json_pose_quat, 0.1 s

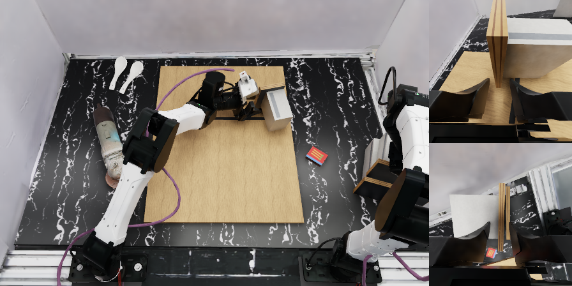R 221 -466 161, -21 -62 -76, -94 34 -1, 45. L 514 -108 42, 28 -94 -22, -95 -24 -18, 50. Camera -185 28 953, 51 0 -86, 0 -100 0
{"right": {"position": [0.221, -0.466, 0.161], "rotation": [0.283, 0.539, -0.767, 0.205], "gripper": 0.045}, "left": {"position": [0.514, -0.108, 0.042], "rotation": [0.328, 0.580, -0.522, 0.532], "gripper": 0.050}}

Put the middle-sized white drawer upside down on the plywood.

{"right": {"position": [0.217, -0.467, 0.152], "rotation": [0.287, 0.536, -0.769, 0.197]}, "left": {"position": [0.515, -0.108, 0.049], "rotation": [0.325, 0.577, -0.521, 0.539]}}
